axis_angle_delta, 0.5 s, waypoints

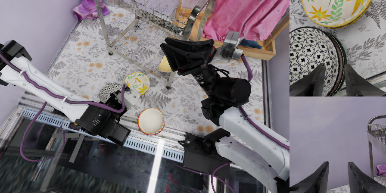R 170 -47 386, 30 76 58, 95 -28 -13, 24. L 73 94 116, 84 -14 -53, -38 -85 -37, 24. Camera -135 -64 705, 39 11 -91, 26 -96 0

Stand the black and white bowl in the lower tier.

right position: 0.0 0.0 0.0; gripper: 2.4
left position: 0.8 -0.1 -1.6; rotation: -0.98 0.21 0.06 1.4; gripper: 2.4
